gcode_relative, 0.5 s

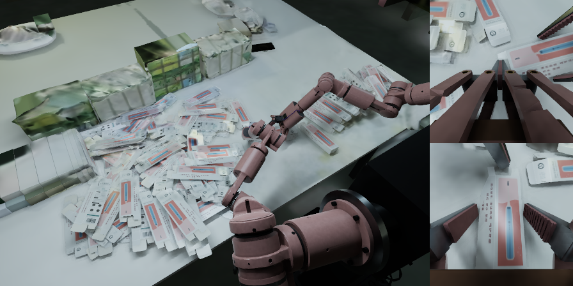R 508 -66 13, 24 48 -85, 94 -34 7, 74. L 539 19 20, 48 -33 -82, -57 -82 0, 0. Camera -84 573 962, 55 -33 -77, -51 -86 0

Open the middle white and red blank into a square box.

T1 G91 G1 X-1.6 Y0.6 Z4.8 A-1.8 B-4.6 C0.3 S62.5
T2 G91 G1 X0.0 Y-0.3 Z0.0
